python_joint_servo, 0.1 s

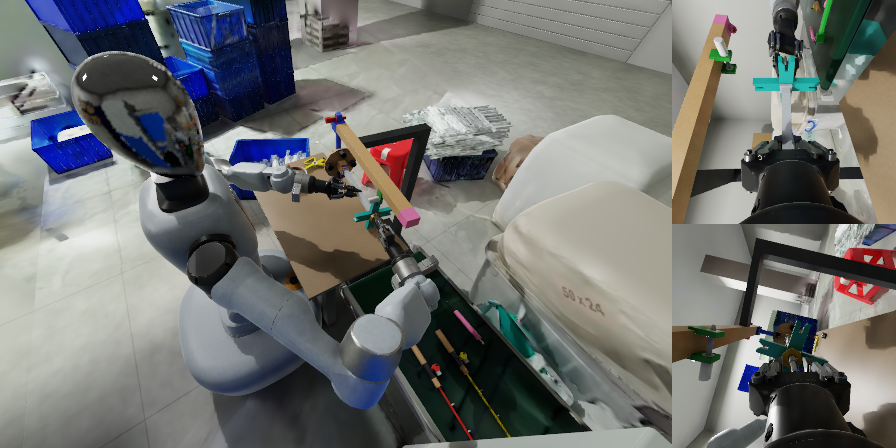R joints -147 -29 77 86 133 -34 -60, 491 -123 617, 16 99 1, 23 -3 -97, 35. L joints 50 -40 5 -126 40 12 15, 512 20 618, 78 -62 -9, -10 2 -100, 18. Camera 75 -585 1304, 32 57 -76, 87 -49 0
right.servo_j([-2.564, -0.509, 1.351, 1.496, 2.329, -0.597, -1.046])
right.gripper.move(0.035)
left.servo_j([0.880, -0.697, 0.094, -2.204, 0.690, 0.208, 0.258])
left.gripper.move(0.018)

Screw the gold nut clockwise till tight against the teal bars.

right.servo_j([-2.550, -0.522, 1.331, 1.492, 2.425, -0.721, -0.995])
right.gripper.move(0.000)
left.gripper.move(0.000)
